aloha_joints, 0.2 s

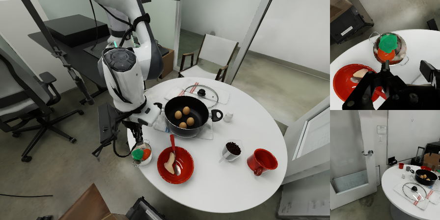R joints -42 52 6 -93 -10 143 -90, 528 -410 163, -5 -2 -100, -85 52 3, 56. Camera 775 -556 631, -40 53 -75, 79 61 1
[-0.741, 0.902, 0.097, -1.623, -0.179, 2.492, -1.563, 0.66]

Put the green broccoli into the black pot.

[-0.775, 0.994, 0.124, -1.495, -0.156, 2.456, -1.618, 0.66]
